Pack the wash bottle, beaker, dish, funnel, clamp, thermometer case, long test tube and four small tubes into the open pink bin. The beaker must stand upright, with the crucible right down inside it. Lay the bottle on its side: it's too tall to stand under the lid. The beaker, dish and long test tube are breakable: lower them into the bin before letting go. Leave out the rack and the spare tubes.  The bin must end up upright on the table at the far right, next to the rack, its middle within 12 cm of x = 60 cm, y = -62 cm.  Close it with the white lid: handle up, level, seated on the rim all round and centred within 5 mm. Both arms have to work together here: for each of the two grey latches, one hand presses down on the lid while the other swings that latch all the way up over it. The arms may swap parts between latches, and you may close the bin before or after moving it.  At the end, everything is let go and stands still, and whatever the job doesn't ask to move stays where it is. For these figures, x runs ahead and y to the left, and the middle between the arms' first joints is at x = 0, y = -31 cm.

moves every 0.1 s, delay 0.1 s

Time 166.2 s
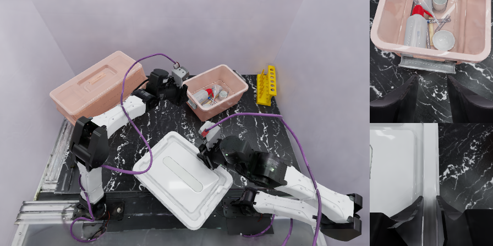C557 R515667329435548559567499575018 L500682405569544558567491427040

R513498522499517501490 L450468530514485496500
R516498526500519501490 L444470531514484497500
R514497522500516502490 L449470529513485497500
R514495523501517502490 L449473529513485498500
R514495524501518502490 L450478527513485498500
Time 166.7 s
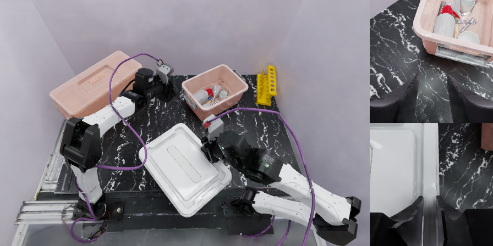C557 R519669336447550568578499562018 L486682412563539567575492434040

R515495527501520502490 L447481528513484498500
R517493533501524503490 L453492525512486499460
R519491538502527504490 L462499522512488499460
R518488543504530504490 L474493517512491500475
R517484546505531504490 L480486515511492500500
